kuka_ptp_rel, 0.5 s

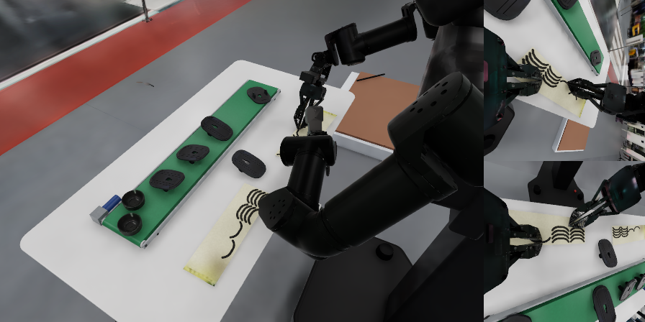R joints -18 -70 43 -103 -13 17 52, 364 -290 16, 7 46 -88, 99 -12 1, 4. L joints -38 21 -81 -106 52 41 27, 317 -178 14, 37 -63 -68, -87 -50 0, 0. Camera 113 645 799, 33 -62 -72, -88 -47 0

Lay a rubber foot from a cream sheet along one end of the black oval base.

R: PTP_REL {A1 -0.14, A2 -2.55, A3 -1.06, A4 -3.14, A5 -2.09, A6 1.51, A7 0.24}
R: GRIP(0.0)
